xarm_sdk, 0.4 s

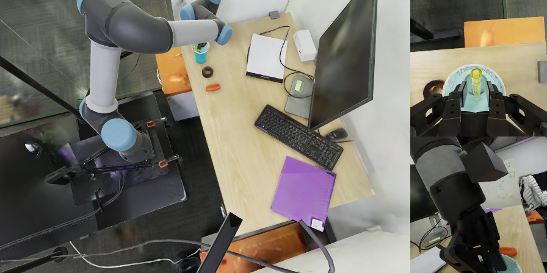R 464 428 131, -23 4 -97, 15 99 0, 29. Camera 235 -334 1093, 9 26 -96, 94 -33 0
arm.set_servo_cartesian([464.0, 428.4, 130.7, 179.9, -13.7, 171.4])
arm.set_gripper_position(288)

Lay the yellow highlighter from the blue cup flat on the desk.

arm.set_servo_cartesian([459.5, 429.0, 103.1, 180.1, -14.0, 171.4])
arm.set_gripper_position(287)
